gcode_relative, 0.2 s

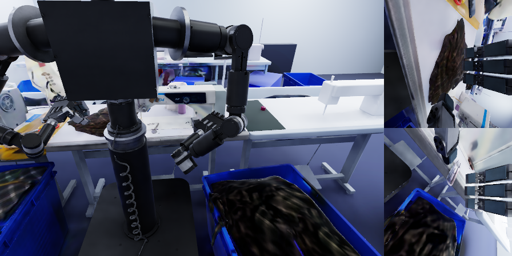R 163 -385 28, 33 -4 -94, -4 100 -5, 51, tips -110 -61 134, -115 -120 134, -91 -139 135, -66 -157 128. L 232 264 120, 31 -43 -85, 90 42 11, 48, tips -110 61 134, -113 118 134, -87 136 133, -65 156 126. Camera -812 -185 621, 87 -10 -49, -11 -99 0

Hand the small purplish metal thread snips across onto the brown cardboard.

T1 G91 G1 X-5.7 Y-2.7 Z-4.4 A-0.3 B-1.4 C2.8 S50.2
T2 G91 G1 X0.0 Y0.0 Z0.0 A0.0 B0.0 C0.0 S47.2
